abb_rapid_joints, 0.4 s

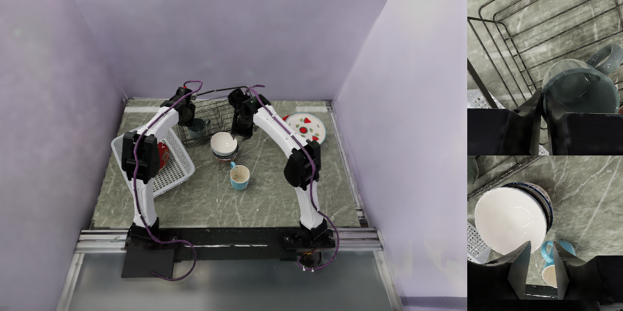R joints 34 123 122 -68 5 43, 385 -33 172, 34 12 -93, -13 -98 -18, 32. L joints -14 122 101 -35 -7 -4, 507 196 105, 57 -3 -82, -13 -99 -5, 7. Camera -178 3 969, 51 -2 -86, -1 -100 1
T_ROB_R: MoveAbsJ [34.0,122.9,122.0,-68.4,4.8,42.9], vmax, fine, tool0;
T_ROB_R: g_MoveTo 31.8;
T_ROB_L: MoveAbsJ [-14.0,122.0,101.3,-35.1,-6.6,-3.7], vmax, fine, tool0;
T_ROB_L: g_MoveTo 7.3;

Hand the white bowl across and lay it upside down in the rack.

T_ROB_R: g_MoveTo 32.3;
T_ROB_L: MoveAbsJ [-14.0,121.7,112.0,-47.1,-6.9,-3.6], vmax, fine, tool0;
T_ROB_L: g_MoveTo 0.0;
